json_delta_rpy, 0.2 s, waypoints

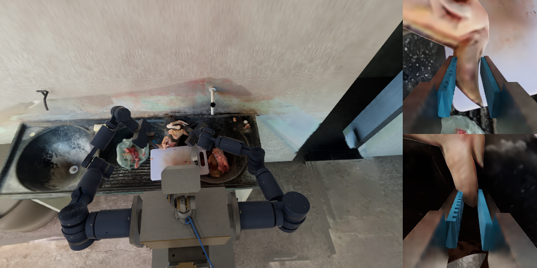R 597 -18 -13, 45 35 -82, 77 -61 17, 13. L 484 176 74, -20 -53 -82, -98 10 18, 21. Camera -185 -44 1234, 53 -3 -85, -6 -100 0

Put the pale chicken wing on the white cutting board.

{"right": {"grip": 0.00}, "left": {"position": {"x": -28.3, "y": -7.4, "z": -16.5}, "rotation": {"roll": 0.2, "pitch": 2.0, "yaw": -4.4}, "grip": 0.00}}
